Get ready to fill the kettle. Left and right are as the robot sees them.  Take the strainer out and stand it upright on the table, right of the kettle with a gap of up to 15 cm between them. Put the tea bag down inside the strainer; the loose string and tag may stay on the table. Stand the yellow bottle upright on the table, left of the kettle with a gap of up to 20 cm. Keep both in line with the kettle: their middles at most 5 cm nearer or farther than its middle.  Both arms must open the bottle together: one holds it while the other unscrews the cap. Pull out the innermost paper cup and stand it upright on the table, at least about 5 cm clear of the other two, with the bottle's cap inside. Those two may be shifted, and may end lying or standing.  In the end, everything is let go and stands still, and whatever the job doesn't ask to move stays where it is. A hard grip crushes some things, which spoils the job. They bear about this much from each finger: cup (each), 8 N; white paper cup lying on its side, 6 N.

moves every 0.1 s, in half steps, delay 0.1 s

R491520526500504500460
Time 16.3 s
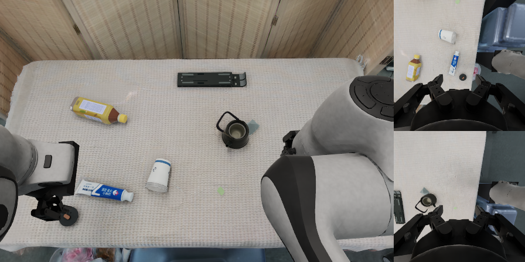C567 R553643286501600497509496400085e562556171 L429642277500600499509499400085e438557160

R482540549500508500460
R470572585500516500460
R457596610498520500460
R448612626498524502460
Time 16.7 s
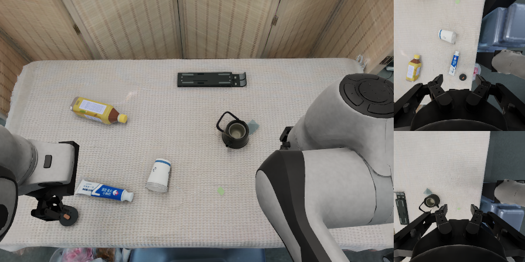C567 R552647292502600500505500400058e561554177 L429642277500600499509499400085e438557160

R445618635496524502460
R445620639496526502460
R445618641496526502465
R445618643496526502474
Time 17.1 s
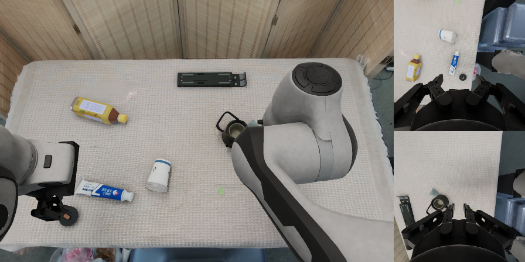C567 R544665312501600501493501400017e558549205 L429642277500600499509499400085e438557160

R447618644498526502484
R453608632498524502493
R460598618498520500500
R471576593498516500500
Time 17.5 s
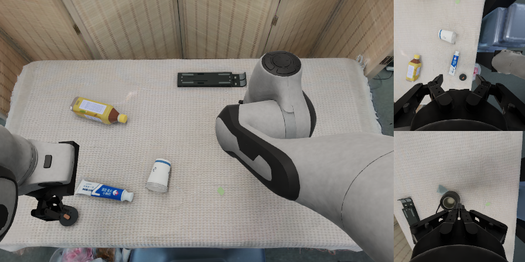C567 R538678328500600500483500402002e556552228 L429642277500600499509499400085e438557160

R476556571500512498500
R484534545500508498499
R489518527
R491510514
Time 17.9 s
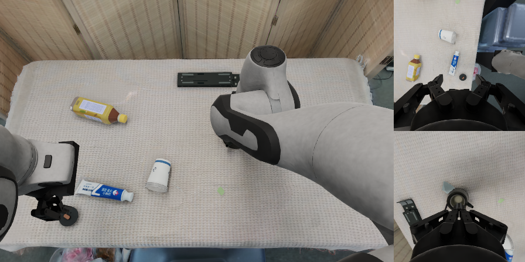C567 R535685337499600500477499403002e554557241 L429642277500600499509499400085e438557160

R494506508
R494506504
R496508504
R496508504
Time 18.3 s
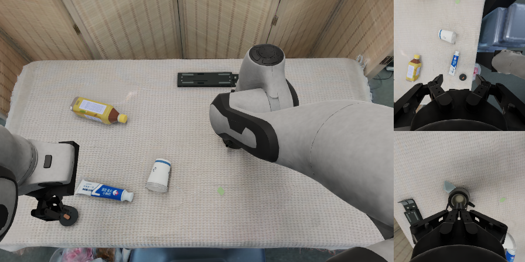C567 R535686338500600500476500403002e554557242 L429642277500600499509499400085e438557160

R496506504
R498504504
hold
hold
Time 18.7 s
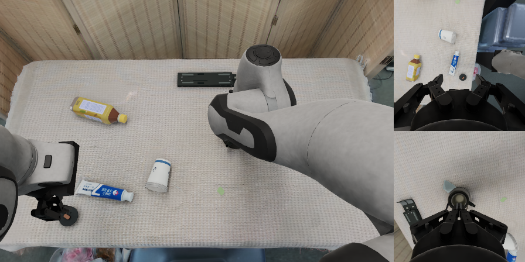C567 R534687338500600500476500403002e554558243 L429642277500600499509499400085e438557160

hold
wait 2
R500530500
R498552502
R498570500
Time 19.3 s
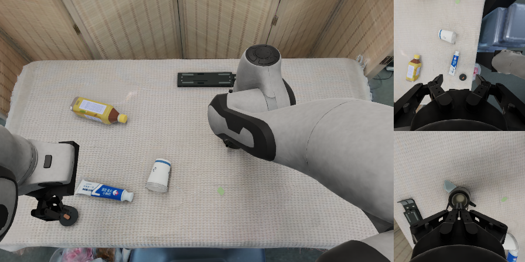C567 R534688339500600500476500403002e554559244 L429642277500600499509499400085e438557160

R498564498
R500556496
R500544496
R502536498
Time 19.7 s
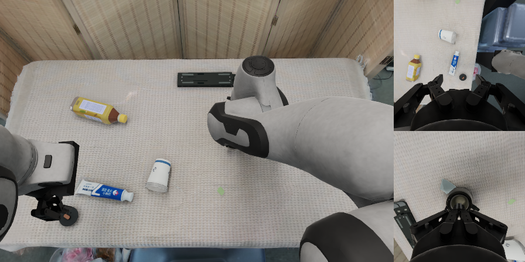C567 R534697339500600500476500403002e553561249 L429642277500600499509499400085e438557160

R502530498
R502526498
R504522498
R504520498
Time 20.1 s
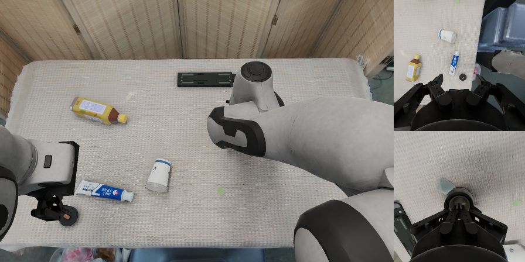C567 R533701339500600500476500403002e553563252 L429642277500600499509499400085e438557160

R504520498
R504520498
R506514498
R506508498
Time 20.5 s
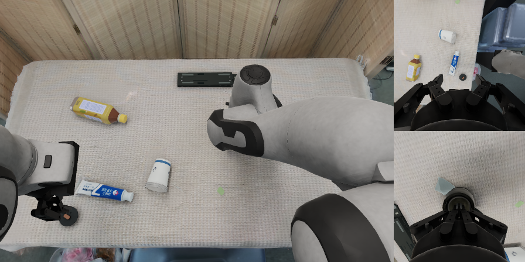C567 R533704339500600500476500403002e553564253 L429642277500600499509499400085e438557160

R506504498
R506500498
R506500498
R504500498
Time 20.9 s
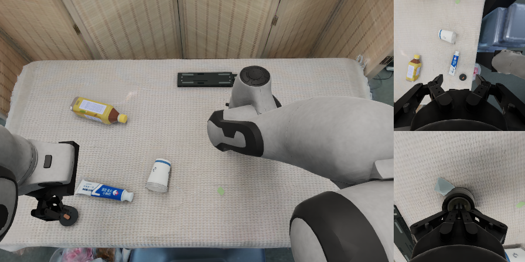C567 R533705338500600500476500403002e553565254 L429642277500600499509499400085e438557160

hold
hold
hold
R502500498500500500539
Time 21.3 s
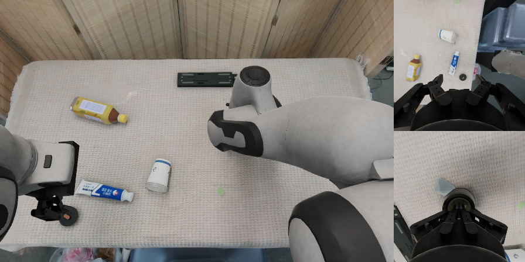C567 R534705339500600500476500403002e552565254 L429642277500600499509499400085e438557160

R502500498500500500539
R502500498500500500535
R500500498500500500527
R500500498500500500526
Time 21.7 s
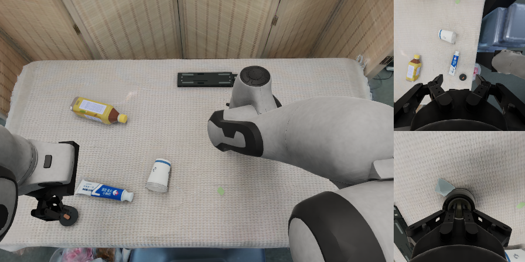C567 R534705339500600500476500403014e553564253 L429642277500600499509499400085e438557160

R500500498500500500526
R500500498500500500525
R500500498500500500525
R500500498500500500525
R500500498500500500525
R500486498500500500525
R500474498500500500525
R500444498500500500525
R500414496500500500525
R512396493498500500525
R523388489496500500525
R531408485496500502525
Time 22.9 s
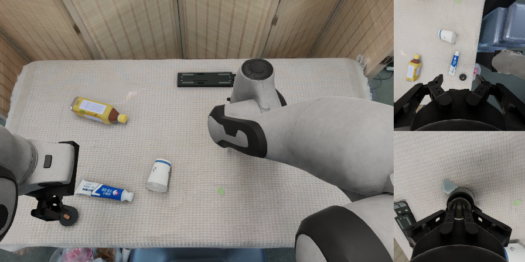C567 R535694340501600502476502403015e553561248 L429642277500600499509499400085e438557160

R539432482494498502525
R531460479494498504525
R519480479492496504525
R507488482492496504525
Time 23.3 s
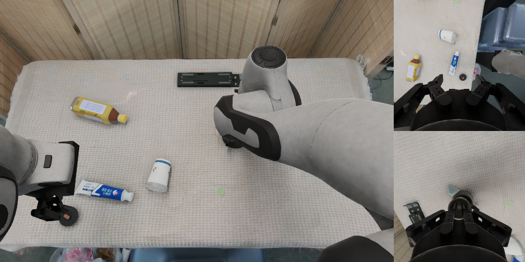C567 R539687340502600503475503403015e555558243 L429642277500600499509499400085e438557160

R499490484492496504525
R499490486494496504525
R499488486494496504525
R498488490496498504525
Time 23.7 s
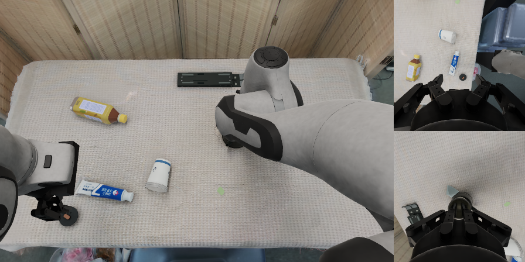C567 R540687339502600502475502403015e555558243 L429642277500600499509499400085e438557160

R498488494496498504525
R500492498498500502525
R500496500500500500525
R498502502500500500525
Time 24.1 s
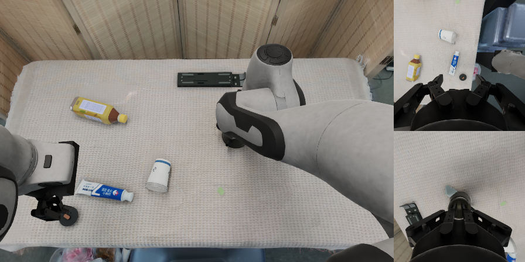C567 R540685338500600500476500403015e555557241 L429642277500600499509499400085e438557160

R498504502500500500525
R498504502500500500525
R500504502500500500525
R500504502500500500525
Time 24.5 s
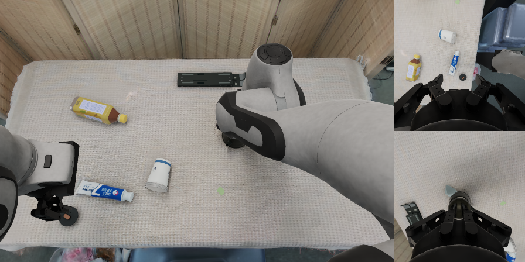C567 R539685338500600500476500403015e555557241 L429642277500600499509499400085e438557160

R500504502500500500525
R500504502500500500525
R500504502500500500525
R500504502500500500525
R530504501500500500525
R560506503500500500525
R586506504500500500525
R578504504500500500525
R580504504500500500525
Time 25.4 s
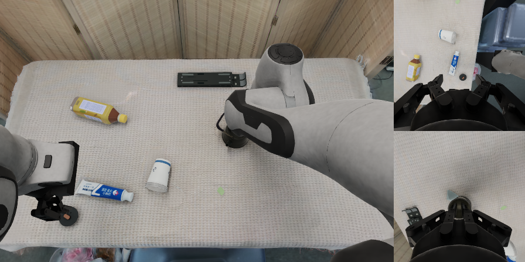C567 R549686339500600499476499403015e557557242 L429642277500600499509499400085e438557160

R580504502502500500525
R586506502502500500525
R570504501502500500525
R570520503502500500525
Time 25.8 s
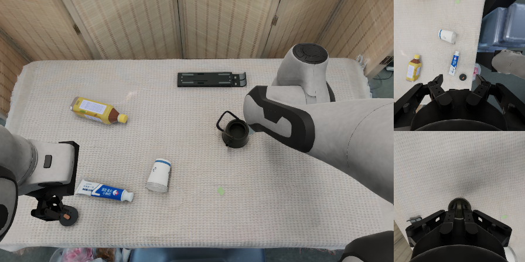C567 R560686339501600499476499403015e560557242 L429642277500600499509499400085e438557160

R568536503502500500525
R570548503502500500525
R552562507504500500525
R532566508504500500525
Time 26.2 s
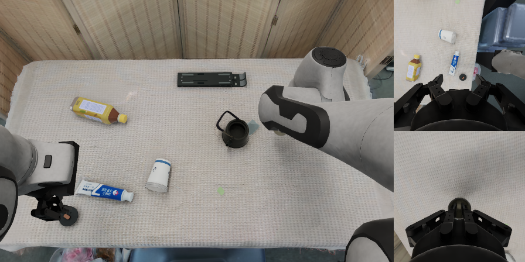C567 R570690338501600498476498403015e562558244 L429642277500600499509499400085e438557160

R512562509506498500525
R502554508506498500525
R500544510506500500525
R500530510506500500525
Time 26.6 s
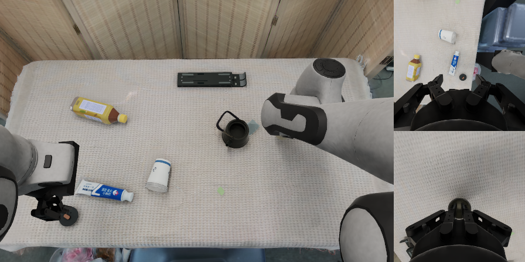C567 R573700337500600497476497403015e564562249 L429642277500600499509499400085e438557160

R500524510506500500525
R502520510506500500525
R502520510506500498525
R502522510506500498525
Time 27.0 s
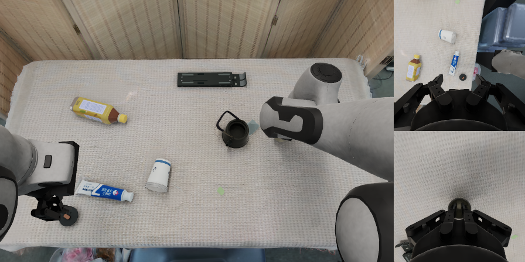C567 R573703337500600497476497403015e564563252 L429642277500600499509499400085e438557160

R502524510506500498525
R502520510506500498525
R502514510506500498525
R502506510506500498525
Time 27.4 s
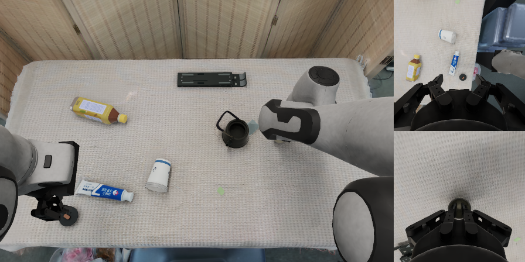C567 R573706337500600497476497403015e564564253 L429642277500600499509499400085e438557160

R501502512506500498525
R501502512506500498525
R502502508504500498525
R500502504502500500525
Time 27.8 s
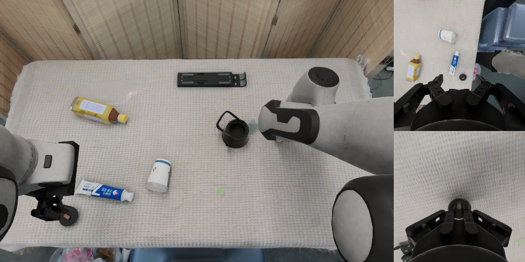C567 R573706338500600499476499403015e564564253 L429642277500600499509499400085e438557160

R500502500500500500525
R500502500500500500525
R500500500500500500525
R500500500500500500525
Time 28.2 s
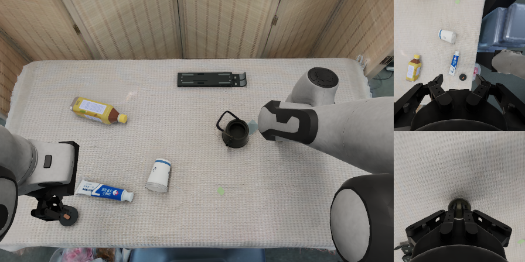C567 R573706338500600500476500403015e564565254 L429642277500600499509499400085e438557160

R500500500500500500525
R500500500500500500485
R500500498500500500485
R500500498500500500485
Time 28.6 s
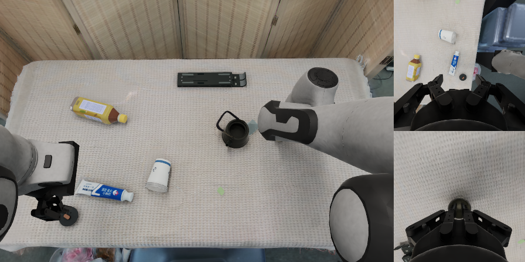C567 R573706338500600500476500403015e564565254 L429642277500600499509499400085e438557160

hold
hold
R500500500500500500492
hold
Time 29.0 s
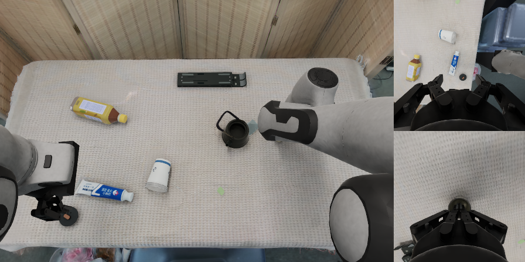C567 R573706338500600500476500403001e564565254 L429642277500600499509499400085e438557160

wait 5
R500472500
R500446500
R490412504500486500499
R478386503498474500499
R456406504496448500499
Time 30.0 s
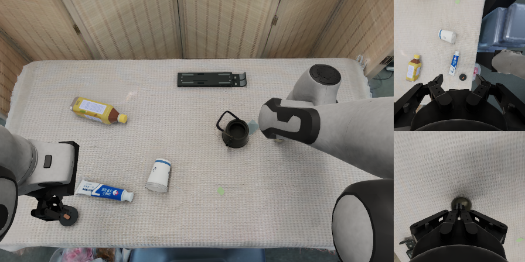C567 R573701340500600501479501402002e563563251 L429642277500600499509499400085e438557160

R438434507496428500499
R427468510494414500499
R427492512494406498499
R431500517494404496540
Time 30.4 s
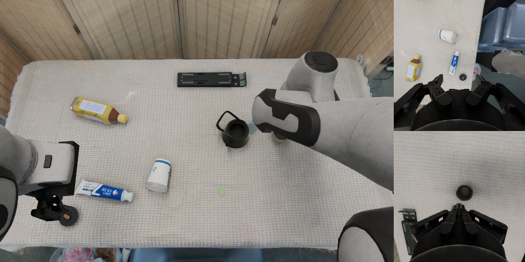C567 R562692342499600503520503402002e561560246 L429642277500600499509499400085e438557160

R435504523494404496540
R443506525494414496540
R453506526494422496540
R469504521494442496532
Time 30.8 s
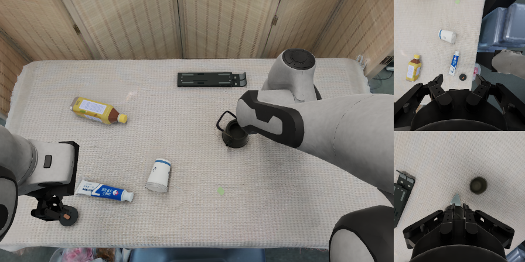C567 R552693344498600503557503418027e560560248 L429642277500600499509499400085e438557160

R481502517494456496523
R495498512492474496514
R504496510492486496506
R508496508494492496500
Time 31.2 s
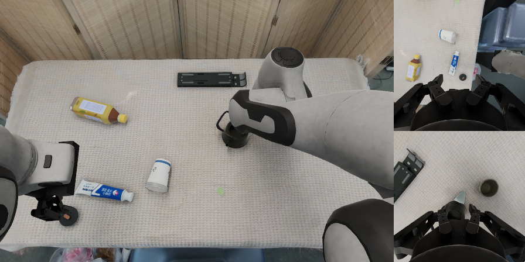C567 R547694345498600502574503433054e560562250 L429642277500600499509499400085e438557160

R510496506494496496500
R510496504494496496500
R510496504494498496500
R508496506
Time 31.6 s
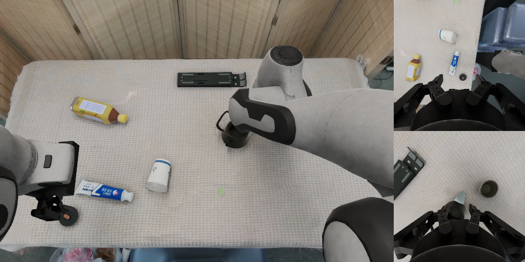C567 R548693346499600501575501434054e560562250 L429642277500600499509499400085e438557160

R504498504
hold
hold
hold
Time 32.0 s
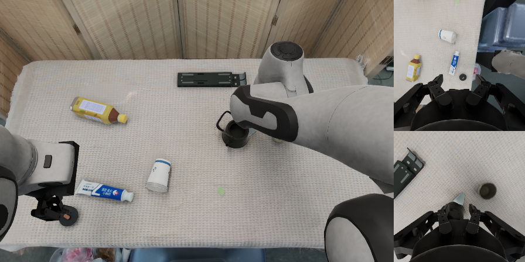C567 R549693346500600500576500435054e560562251 L429642277500600499509499400085e438557160

hold
hold
hold
hold
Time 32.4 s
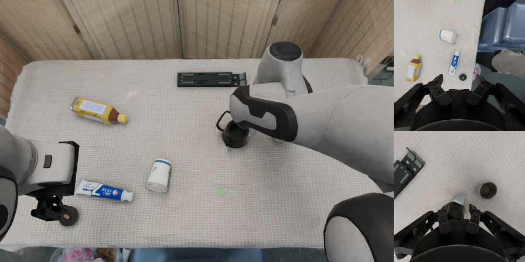C567 R548693346500600499575500434054e560563251 L429642277500600499509499400085e438557160

hold
R502526504500506500500
R504550510500510500500
R503566514500512500500
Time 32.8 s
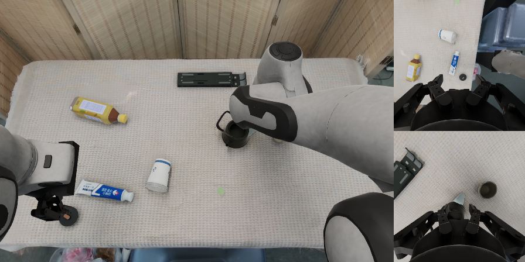C567 R548694346500600499574499433054e561563252 L429642277500600499509499400085e438557160

R503560518502510500500
R503556518504506500500
R501546516506502500500
R501538514508500498500
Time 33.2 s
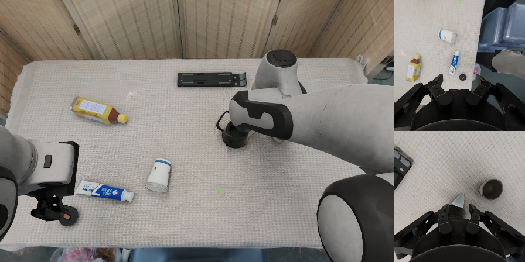C567 R549702346500600497571498429054e561567256 L429642277500600499509499400085e438557160

R501534512508500498500
R500528510506500498500
R500526508
R500524508506500500500
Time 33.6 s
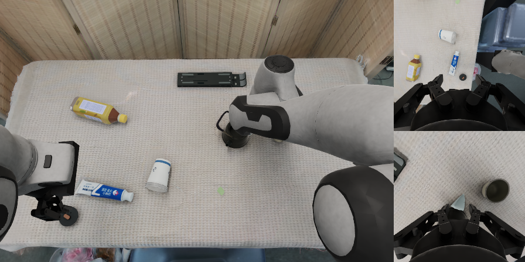C567 R549707346500600497571498429054e561569259 L429642277500600499509499400085e438557160

R502524510506500500500
R502522510506500500500
R502518510506500498500
R501512512506500498500
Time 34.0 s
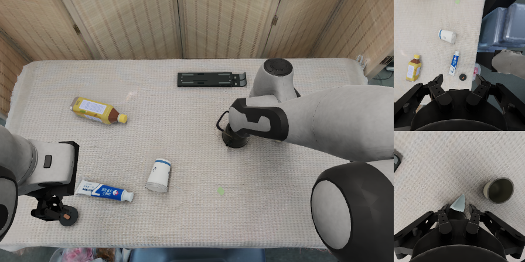C567 R549709345500600497571498429054e561570260 L429642277500600499509499400085e438557160

R501508512508500498500
R501504512508500500500
R501504512508500500500
R502504510506500500500
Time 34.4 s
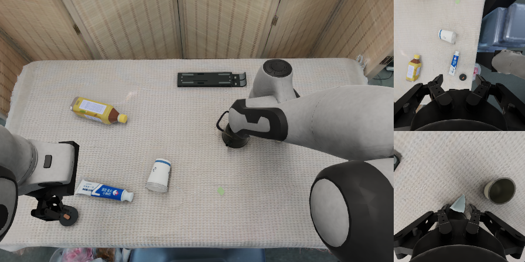C567 R549710346500600498570499429054e561570261 L429642277500600499509499400085e438557160

R500506506
R498504502
hold
hold
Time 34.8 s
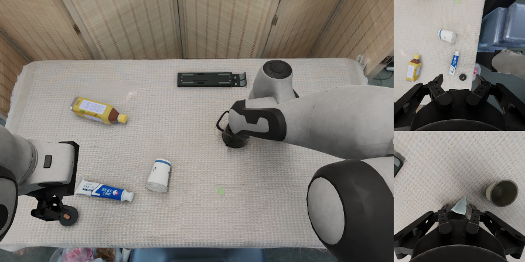C567 R549711347500600500571500429054e561571261 L429642277500600499509499400085e438557160

hold
hold
hold
hold
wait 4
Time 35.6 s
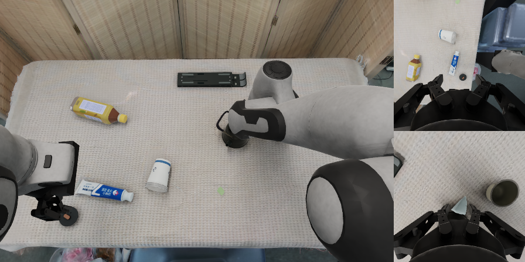C567 R549711347500600500570500429054e561571261 L429642277500600499509499400085e438557160

hold
hold
R500498498500498500460
R500498498500498500460
R500498498500498500460
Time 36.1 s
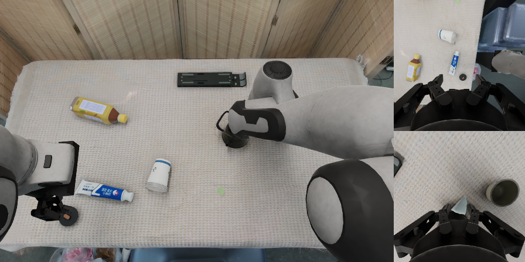C567 R549711347500600500570500429046e561571261 L429642277500600499509499400085e438557160

R500498500500498500460
R500496500500500500468
R500498500500500500472
R500498500500500500472
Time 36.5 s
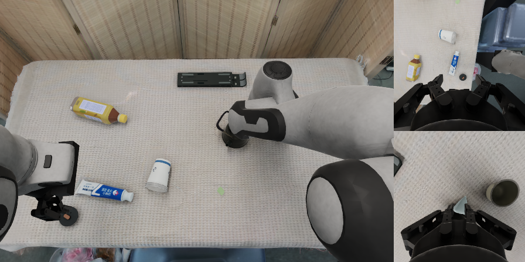C567 R549711347500600500571500429028e561571261 L429642277500600499509499400085e438557160

R500498498500500500472
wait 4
R500460500
R500418500
R514386495
R529368483
